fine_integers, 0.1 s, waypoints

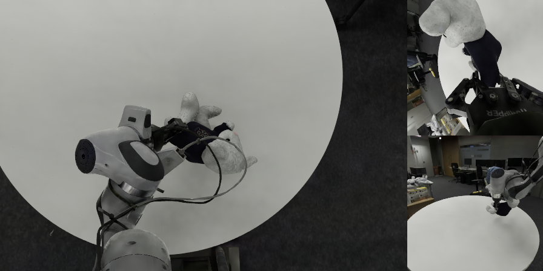R 573 -97 188, 24 -50 -83, -44 71 -55, 49. Camera 419 -162 1243, 13 0 -99, -4 -100 0
57281,-9651,18750,-7820,28041,-8606,4945

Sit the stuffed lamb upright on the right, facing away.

57128,-12515,15197,-8463,25563,-11998,943
